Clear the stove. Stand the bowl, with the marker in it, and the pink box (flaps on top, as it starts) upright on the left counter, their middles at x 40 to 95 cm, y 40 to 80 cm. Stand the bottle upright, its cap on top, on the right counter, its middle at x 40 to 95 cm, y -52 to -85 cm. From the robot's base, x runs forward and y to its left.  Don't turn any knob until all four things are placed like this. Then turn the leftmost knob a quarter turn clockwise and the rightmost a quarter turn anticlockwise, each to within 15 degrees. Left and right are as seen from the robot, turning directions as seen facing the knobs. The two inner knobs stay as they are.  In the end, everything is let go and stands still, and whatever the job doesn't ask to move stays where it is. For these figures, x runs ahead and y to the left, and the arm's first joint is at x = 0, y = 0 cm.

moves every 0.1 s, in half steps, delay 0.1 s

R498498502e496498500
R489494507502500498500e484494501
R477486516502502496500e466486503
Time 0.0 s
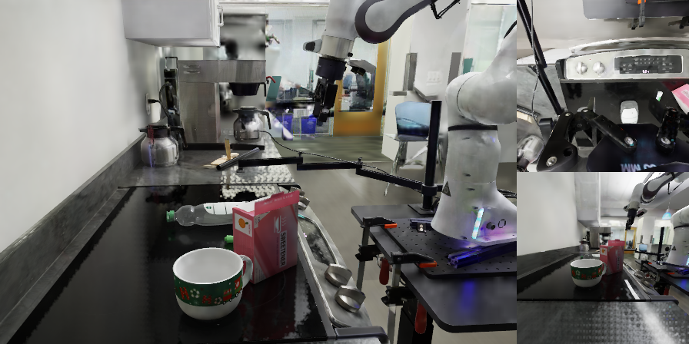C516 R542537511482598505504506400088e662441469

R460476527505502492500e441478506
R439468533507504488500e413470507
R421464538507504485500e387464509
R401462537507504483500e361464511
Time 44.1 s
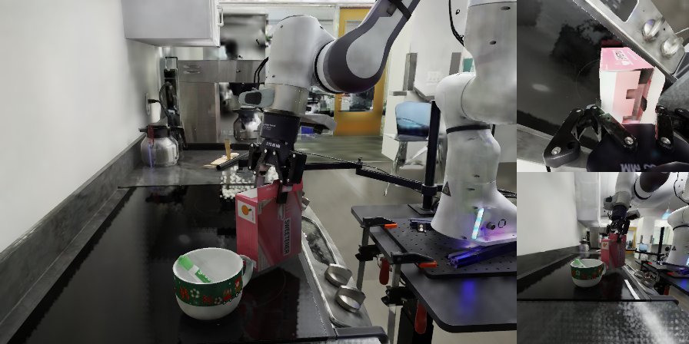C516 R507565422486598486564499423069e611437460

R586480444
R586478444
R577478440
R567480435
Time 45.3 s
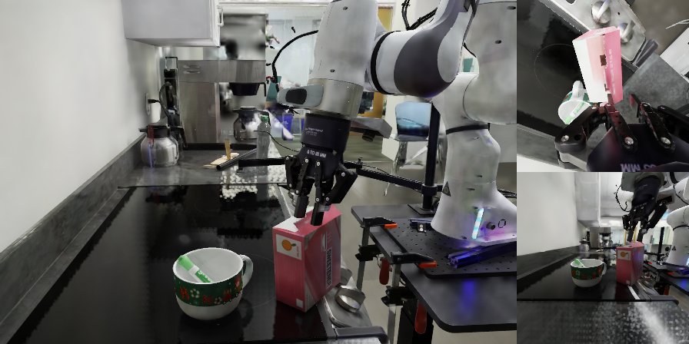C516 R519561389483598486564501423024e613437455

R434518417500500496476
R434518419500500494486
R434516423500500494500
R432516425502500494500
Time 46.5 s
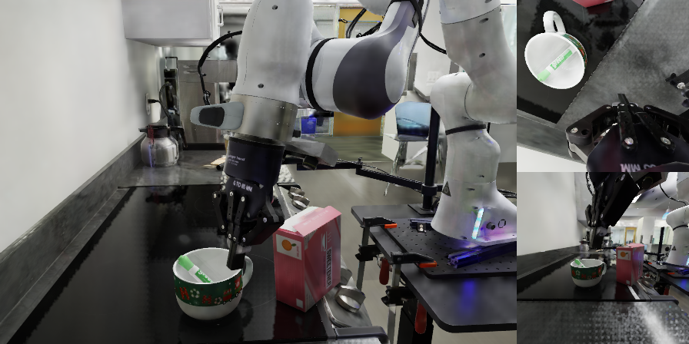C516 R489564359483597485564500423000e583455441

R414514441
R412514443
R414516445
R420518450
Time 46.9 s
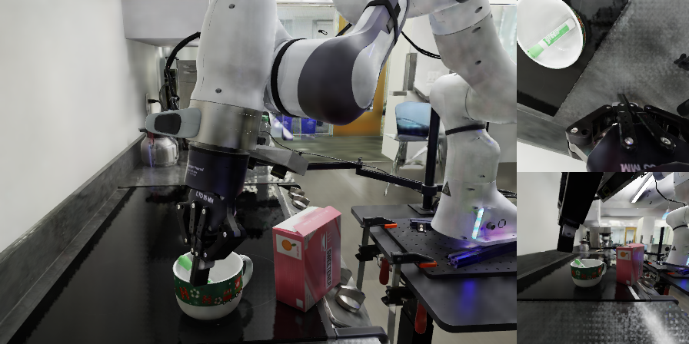C516 R478565351483597485564499423000e575464435

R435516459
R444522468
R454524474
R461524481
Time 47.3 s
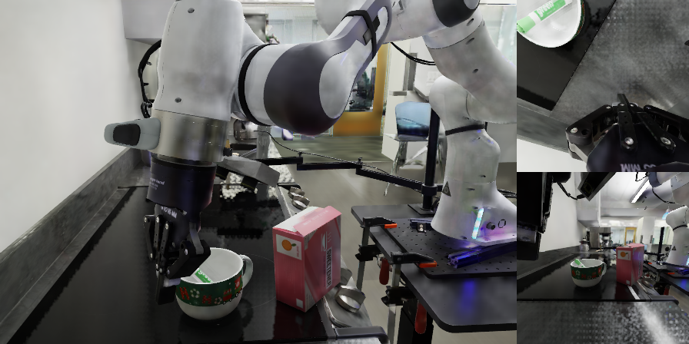C516 R470568346483597485563499422000e570474431

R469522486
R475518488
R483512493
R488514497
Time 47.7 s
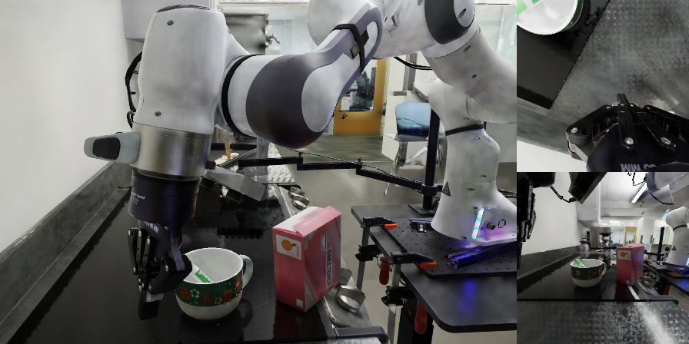C516 R466570343483597485563499422000e567480428

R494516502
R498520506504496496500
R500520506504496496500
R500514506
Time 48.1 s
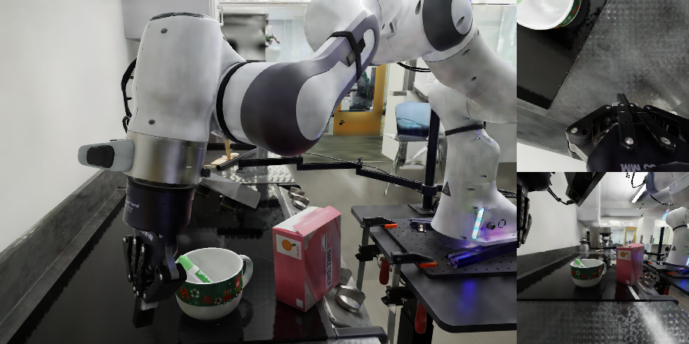C516 R465573343483598486563499422000e567483427

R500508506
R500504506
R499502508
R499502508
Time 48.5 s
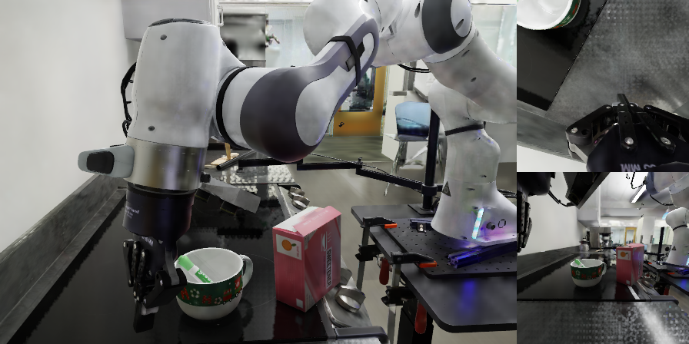C516 R465573343483598486563499422000e566483427

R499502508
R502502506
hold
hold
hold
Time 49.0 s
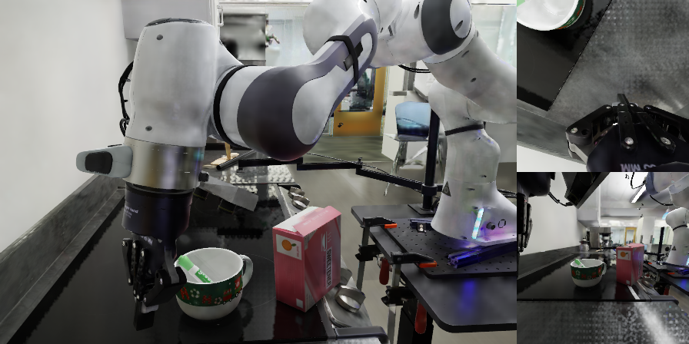C516 R465574344484598487564500423000e566484427

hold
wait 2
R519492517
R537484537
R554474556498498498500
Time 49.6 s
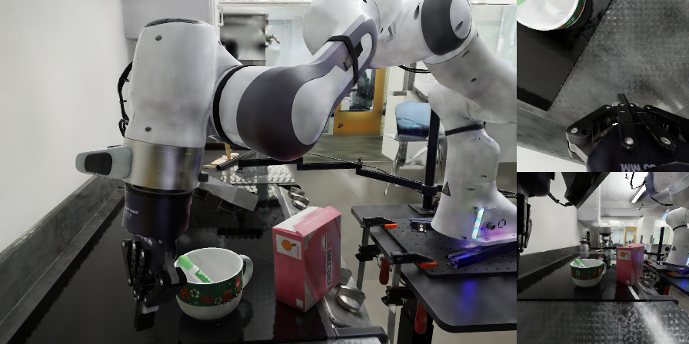C516 R466574344485598487564500423000e567482428

R569464573498496498500
R578458582496494498540
R588456585496494498540
R596460586496494500540
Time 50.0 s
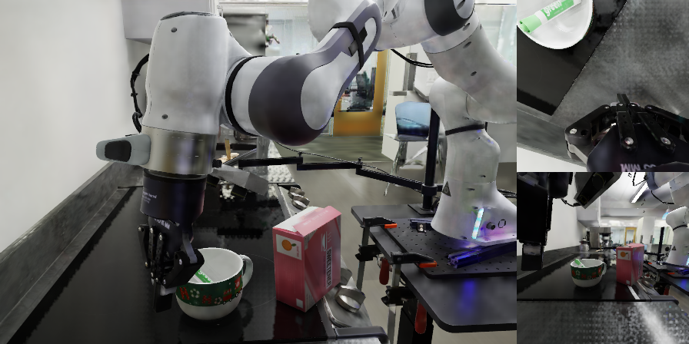C516 R471570352487598487565499424013e570472433

R600462584496494500540
R600466584496494500540
R600466584498494500540
R598466584498494500540
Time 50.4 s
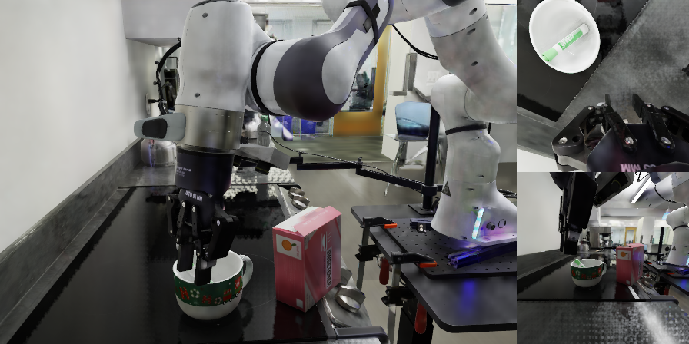C516 R480566363489598486567497426052e576460440

R596468582498494502537
R596468582496494502527
R596470582496494502517
R594472581496496504508
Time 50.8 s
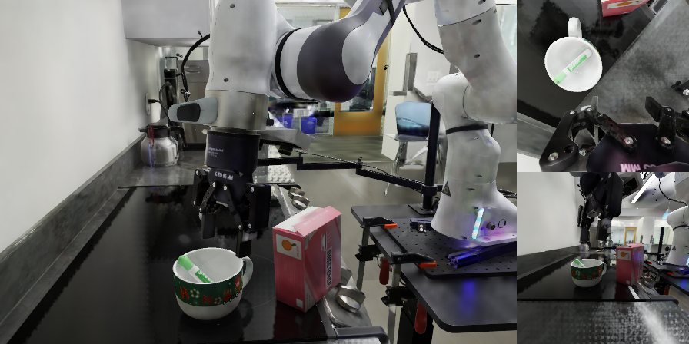C516 R490563372491599485569495428089e585451447

R592474583498496504500
R592476581498496504500
R592476581498494504500
R590478581498494506500
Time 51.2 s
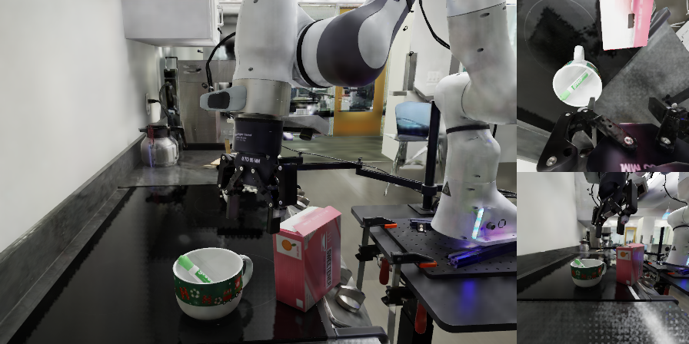C516 R500560382494598484570493429088e594444452

R588480583500494506500
R588482585500496506500
R586482585500496506500
R567486563499496508500
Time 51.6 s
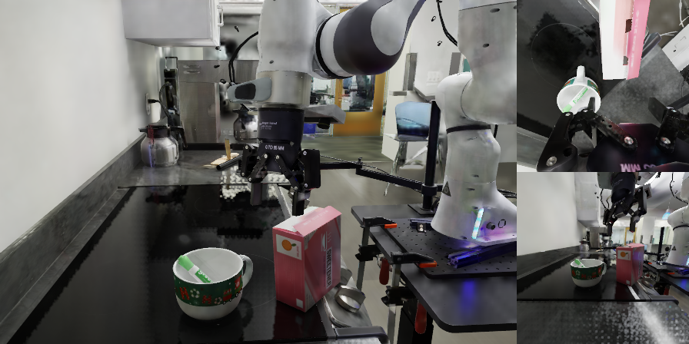C516 R510557392496598482572491431088e605439455

R562488561501498508500
R558490557501498508500
R554492556501498508500
R543494547501498508500
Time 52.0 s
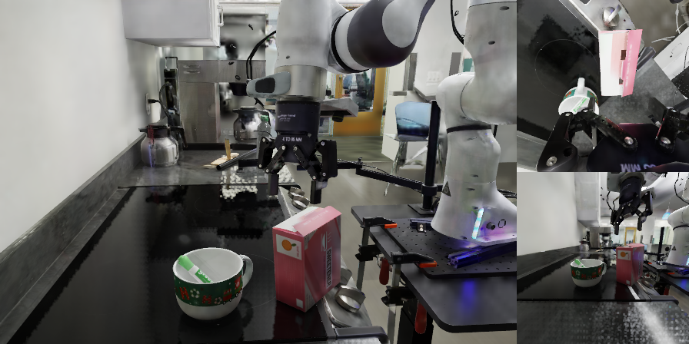C516 R517556398496598482573491433088e613437457

R539494545501498508500
R535496541501500508500
R533498539502500506500
R529498536502500506500
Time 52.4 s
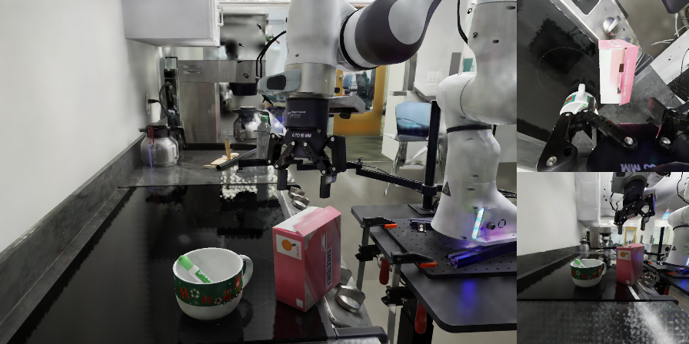C516 R520555402496598482574491433088e618436458

R527498534502500506500
R528498532502500506500
R528498532502500506500
R528498532502500506500
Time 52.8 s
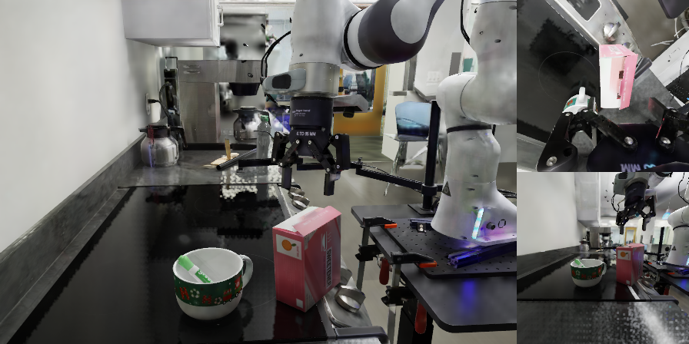C516 R522555405496598481574491434088e621435459

R524498528
R520498524
R517498519
R515500517
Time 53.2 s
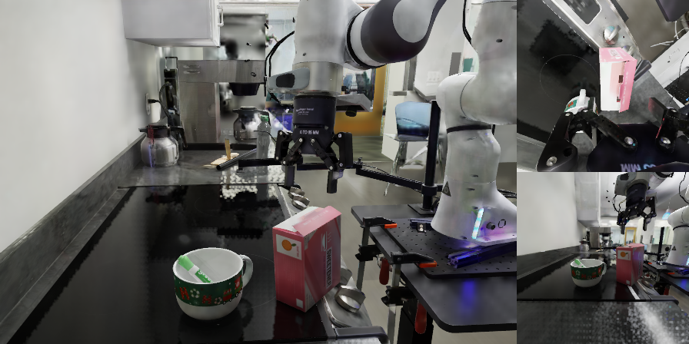C516 R523555406495598481574491434088e624435459

R511500515
R507500511
R502500504
hold
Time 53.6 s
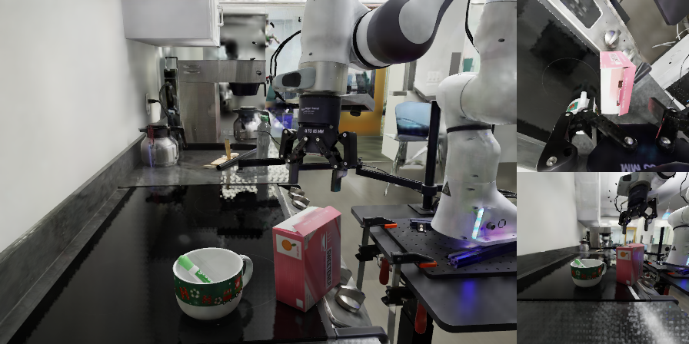C516 R525555408493598482574493433088e627435460

R496500496
R496502496
R496502496
R496502496
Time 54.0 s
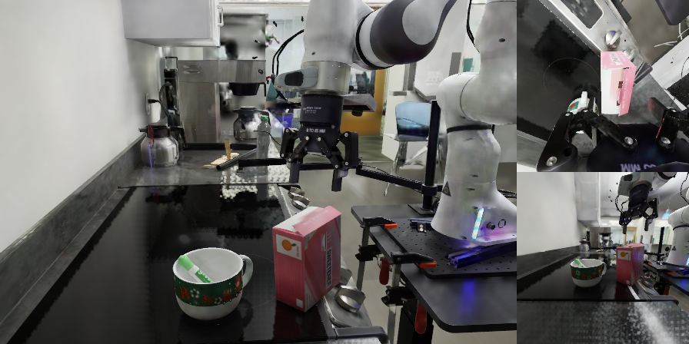C516 R525554408493598482574494433088e627435459

R496502496
R496502496
R496502498
R496502498
R493530491
R491558485500498498500
R489586481
R492602479
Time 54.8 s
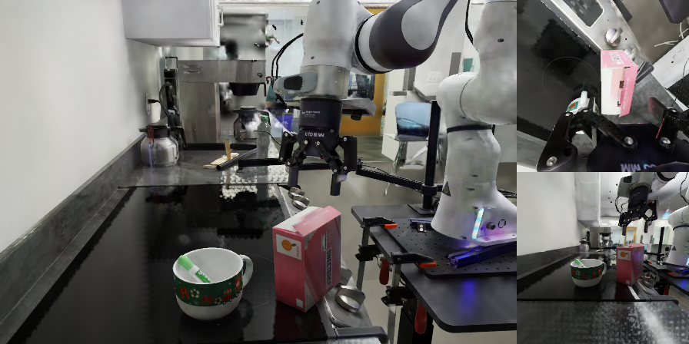C516 R524559407492598482575494434088e623435459

R493580485
R495568490
R494554494
R494538494
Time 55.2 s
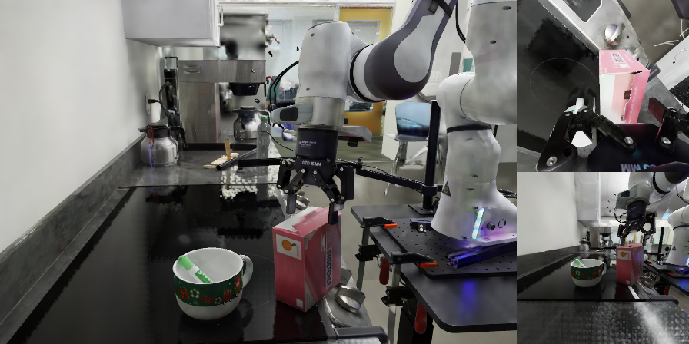C516 R524571405494598481574492433088e613437457

R496528496
R496518498
R496508498
R496504498
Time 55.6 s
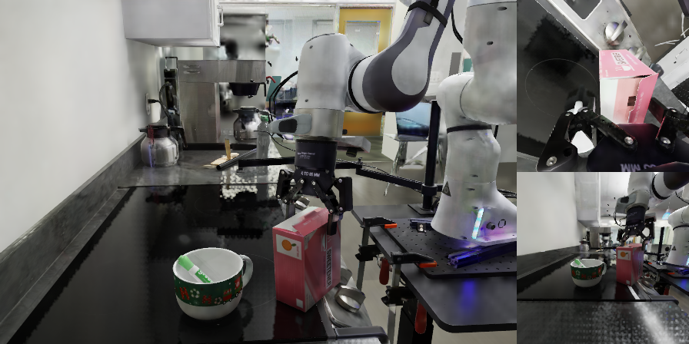C516 R524574404494598481574492434088e610437456

R496502498
R496502498
R496502500
R498504498
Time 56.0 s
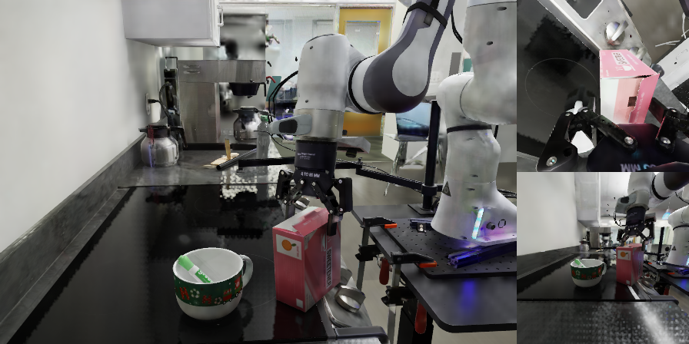C516 R523574404494598482575493434088e610437456

R498504498
R500504498500500500460
R500502498500500500460
R500502500500500500460
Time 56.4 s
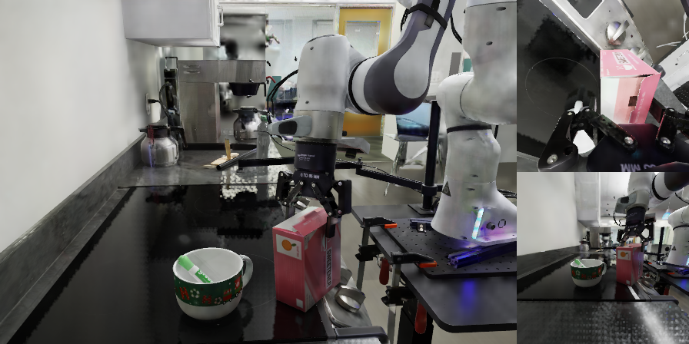C516 R523574404494598482575493434075e609438456

R500500500500500500460
R502502502500500500460
R502502502500500500460
R502494502500500500460
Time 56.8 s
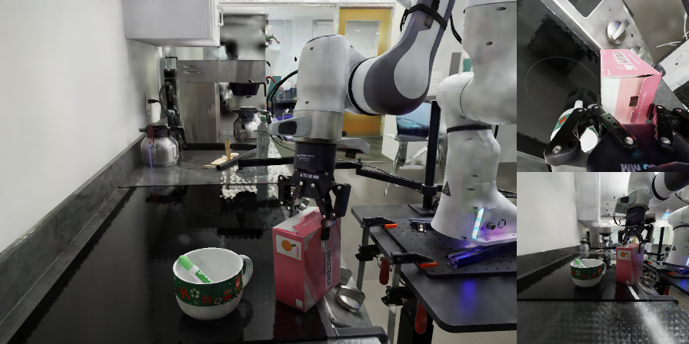C516 R523574404493598482575493435065e609438456

R502486502
R502460502
R502436502
R504438502
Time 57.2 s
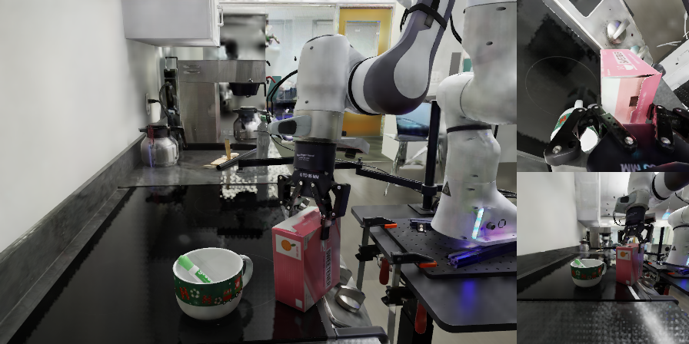C516 R522573404493598482575493435065e610437456

R508446505
R512462507
R514476507
R514482507
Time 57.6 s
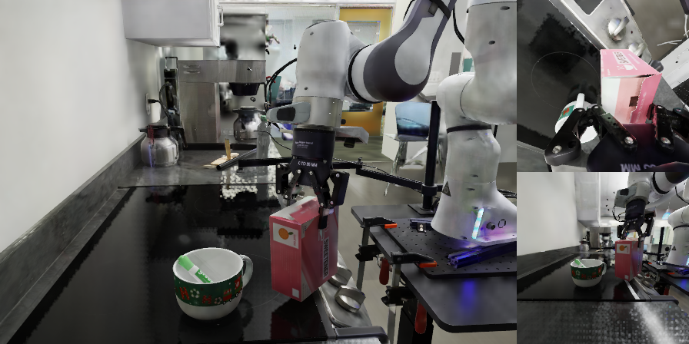C516 R521568403492598482576494435065e613437457

R514484507
R512484505
R508486503
R506492500
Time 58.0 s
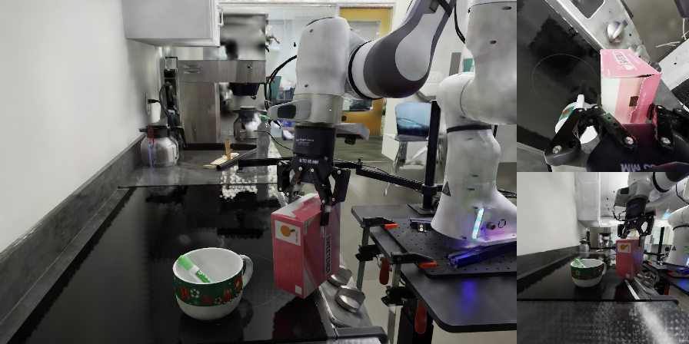C516 R523567404493598483575494435065e614436457

R506498500
R504502500
R504506500
R502504500
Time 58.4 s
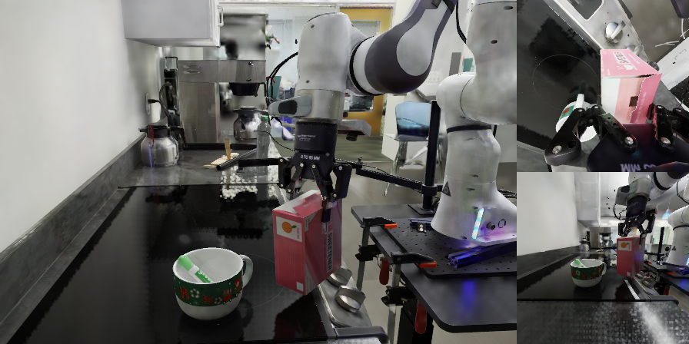C516 R523566404494598482575493434065e616436457

hold
hold
hold
hold
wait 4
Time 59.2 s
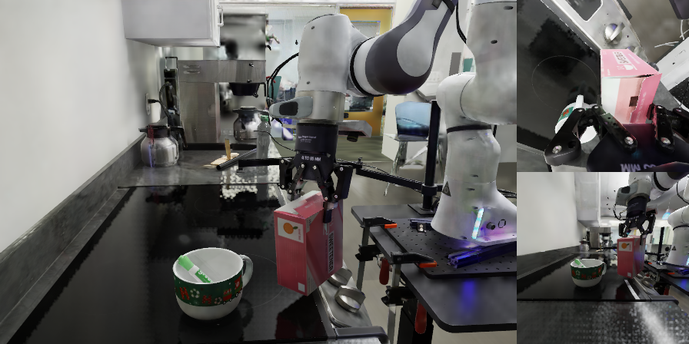C516 R524566404494598482575493434065e616436457

hold
R482502475
R466502451
R449504428
R436510413
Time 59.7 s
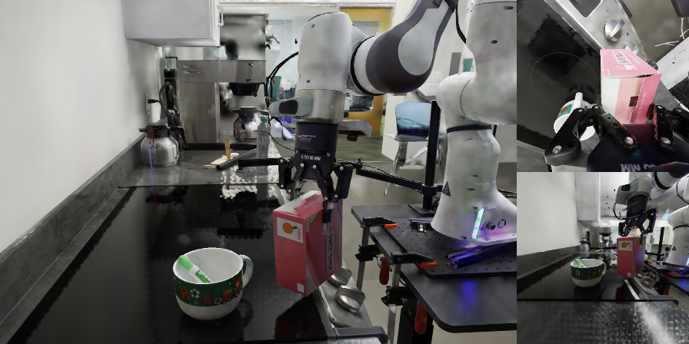C516 R522565401493598482576493435065e614437457

R429516408502502500490
R427522408
R425524410
R425524410502504500490
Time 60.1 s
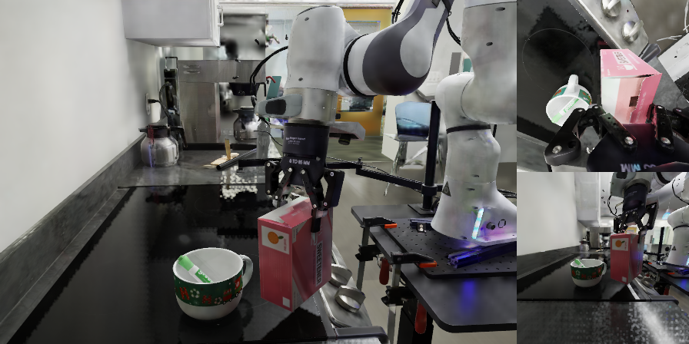C516 R514565388491598481577495436065e605439454

R424522412
R424522414
R422524418
R422524424506504498490
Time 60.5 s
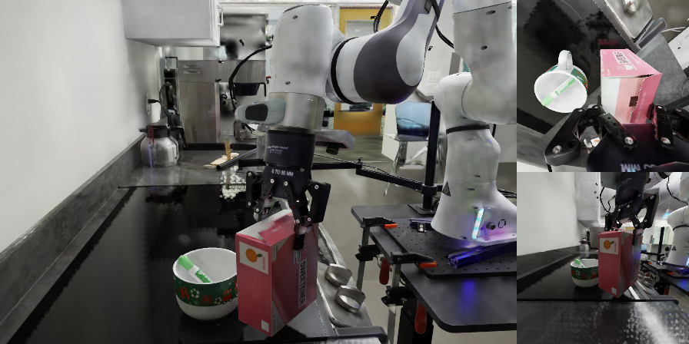C516 R506565375490597480577495436065e595444450

R417526428506504498490
R415526429506504498490
R413526431506504498490
R409526435508504499490
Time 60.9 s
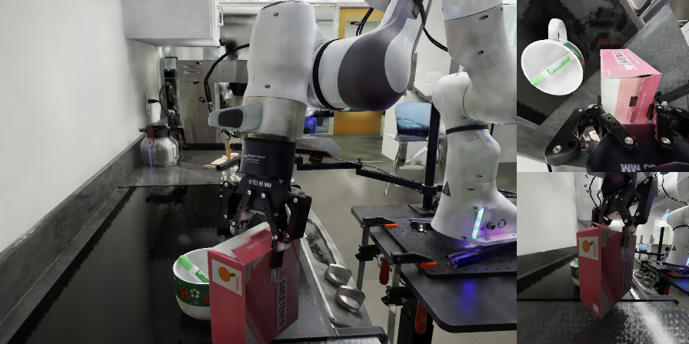C516 R497565364489597480577496436065e586451445

R404526439508504499490
R400526442508504499490
R396526446508504501490
R394528450508506501490
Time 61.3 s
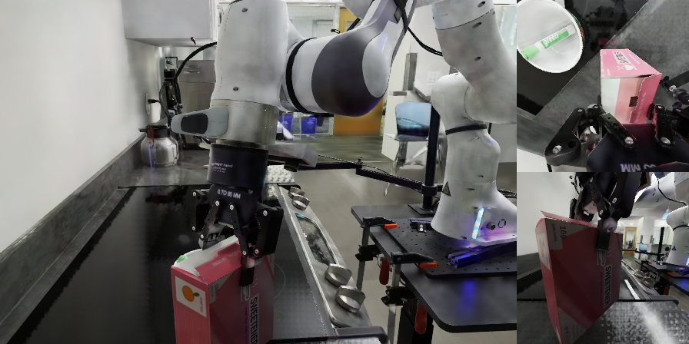C516 R487565354489597480578496437065e578459439

R393530454508506501490
R399534460508506501490
R414534471508506501490
R425542482508506501490
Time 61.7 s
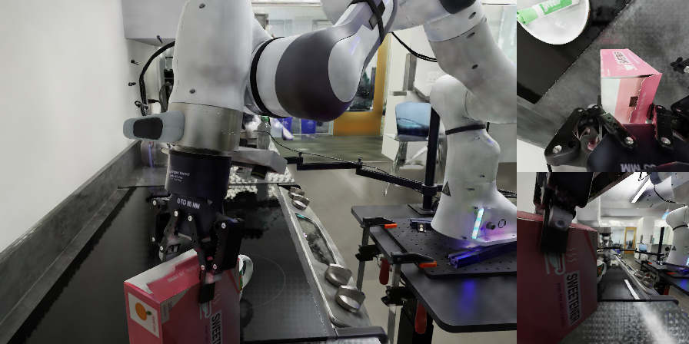C516 R475566346488597480578497437065e572469434

R437548489508506501490
R444550496510506501490
R452548500510506501490
R458544505510504501490
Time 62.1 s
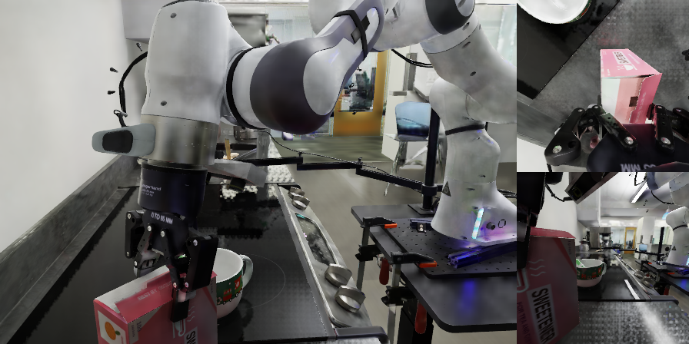C516 R470569342488597480578497437065e568477431

R465536509510504501490
R471536514508504501490
R477538518508504499490
R480542521510504499490
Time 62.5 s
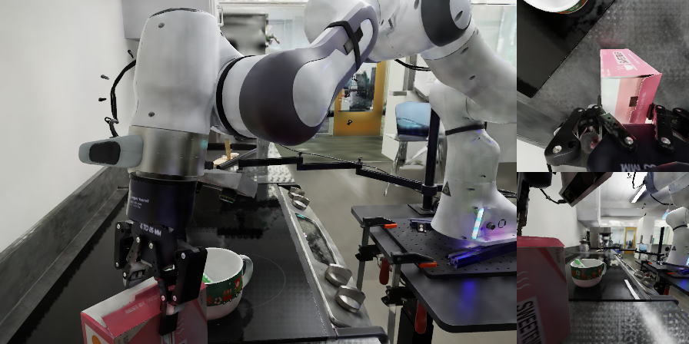C516 R468571341487597480577497437065e566481429

R482546521510504499490
R484542521510504501490
R484536523510504501490
R482528523510504501490
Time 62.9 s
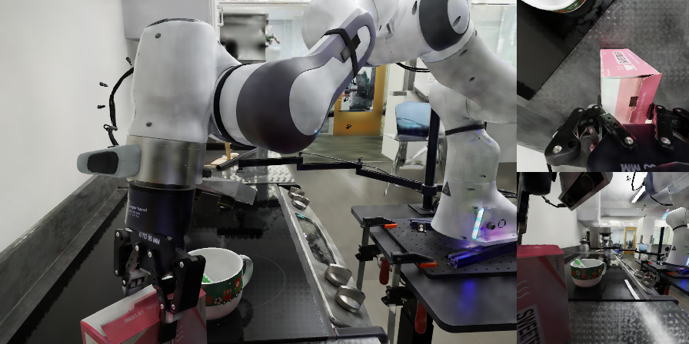C516 R468574341488597480577497437065e566483428

R482524523508504501490
R482524523508504501490
R484526523508504501490
R487524519508504501490
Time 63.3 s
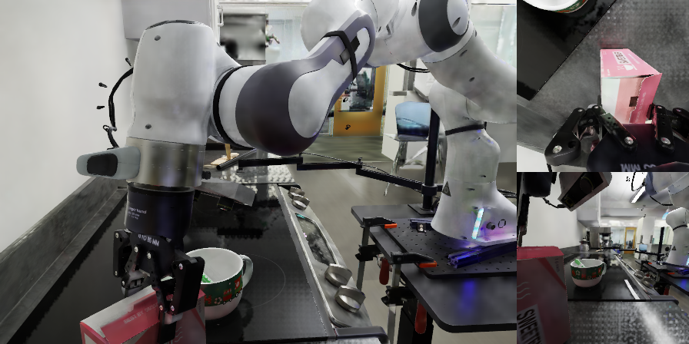C516 R467575342488598482577498437065e566483428

R491518511506504500490
R496508504
R498504500
R500504500
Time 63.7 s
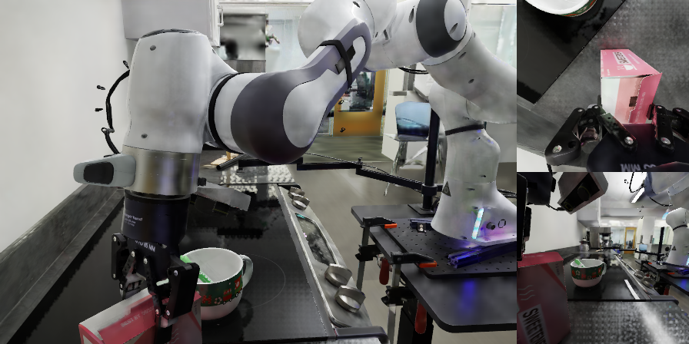C516 R465576344487598484577500436065e565485428

R500504500
R502504500
R502504500
R502504502
R502504502
R502504502
R502504502
R502504502
R502504502500500500524
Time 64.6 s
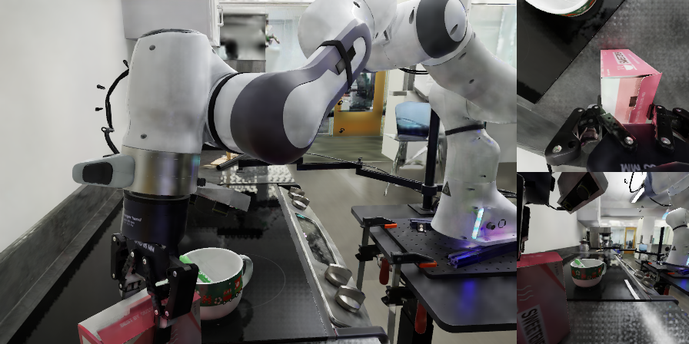C516 R465576343487598484576500435065e565486428

R502504502500500500524
R502504502500500500524
R502498500498500500516
R504460500498500500506
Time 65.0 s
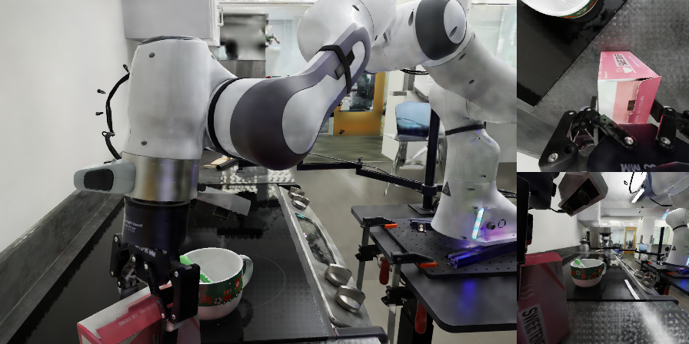C516 R466579344488598485576500435089e565486428

R506426504
R511400509
R519386515
R530384526500496496500
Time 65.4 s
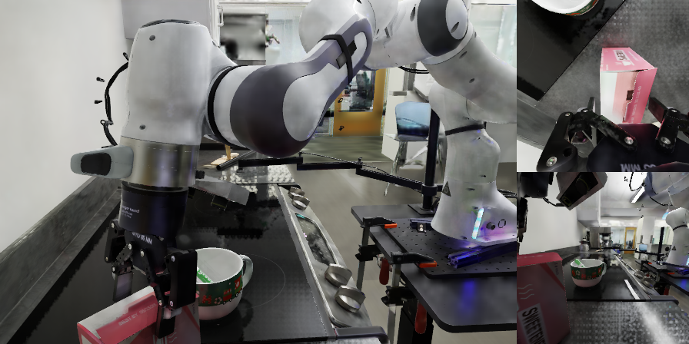C516 R464570344485598484576501435089e566482429

R539390535500494494500
R554416554501490492500
R565442571501486492500
R574478584501482492460
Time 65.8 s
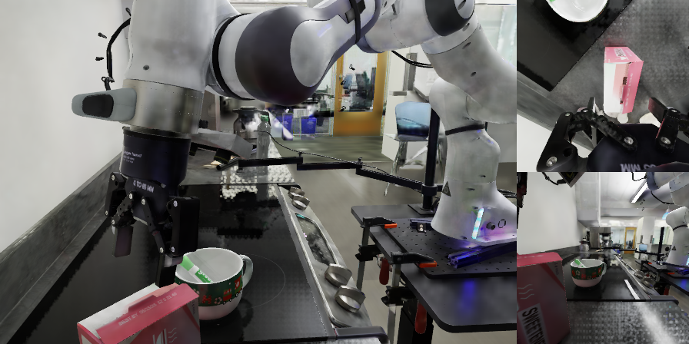C516 R466557348485598485577502436089e569474432

R578504588501482492460
R578518586498482494460
R578522584496482494466
R578520582496482496476
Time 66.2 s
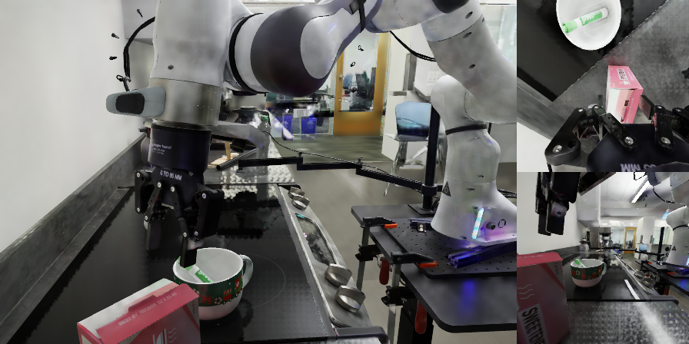C516 R473561361489598487581502442054e573464440

R576514582496480498486
R576510582496480498500
R576508580496482498500
R560498557496486500500
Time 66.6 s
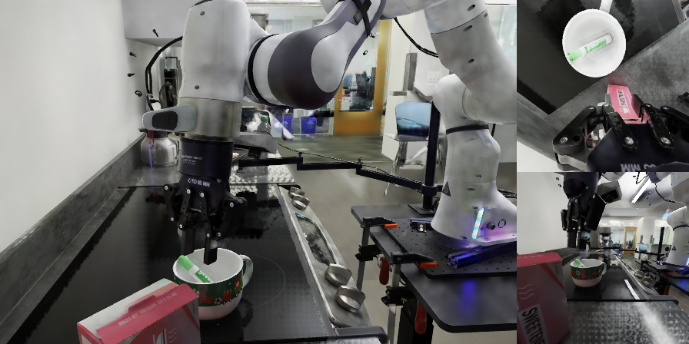C516 R480567373491599487585501448040e576458445

R556498550494486500500
R551496542494486500500
R549498540494488500500
R538492529494490502500
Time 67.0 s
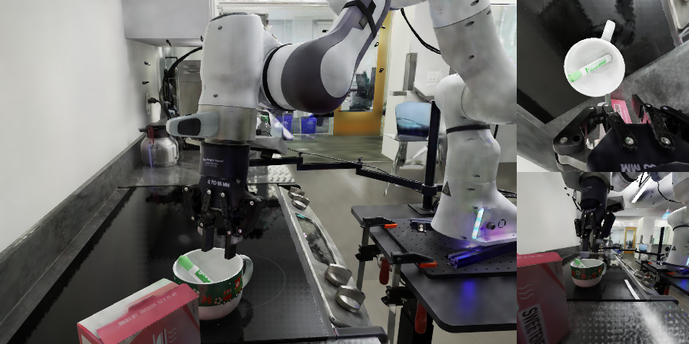C516 R486570381493599487588500452040e580454449

R532490523494492502500
R531488518494492502500
R529488514494492502500
R525488514494492502500
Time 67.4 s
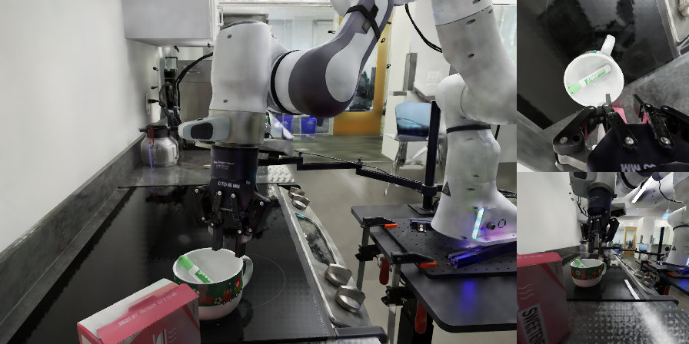C516 R489572385493599487588500453040e582452451

R523486512494492502500
R521486510494492502500
R521484510494494502500
R519484508494494502500
